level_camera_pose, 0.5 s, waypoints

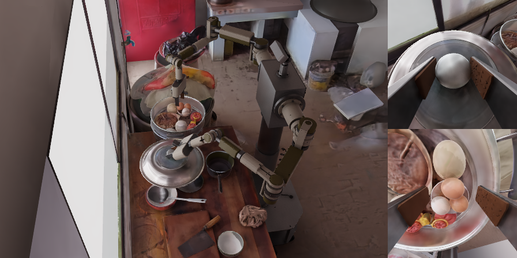R -93 1611 1918, 0 100 0, 37 0 93, 76. L -119 1485 1339, -63 71 31, 45 0 90, 50. Camera 1932, 0 70 72, 100 0 0
R477903729500600500537500593076 L470871585437571531545500590050

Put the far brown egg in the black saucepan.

R478913729500600500536500593063 L470871585437571531545500590007
